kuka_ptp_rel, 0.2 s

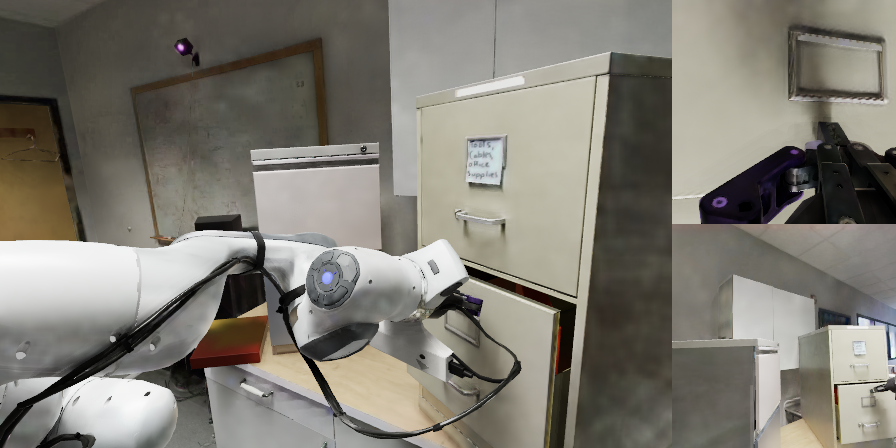R joints 24 -46 -68 -143 -1 179 -45, 444 -422 394, 90 -20 -40, 23 97 2, 0. Camera -173 -577 675, 81 55 -21, 55 -83 -6

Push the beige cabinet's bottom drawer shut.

PTP_REL {A1 3.55, A2 0.46, A3 -2.50, A4 1.62, A5 0.46, A6 1.76, A7 -0.25}
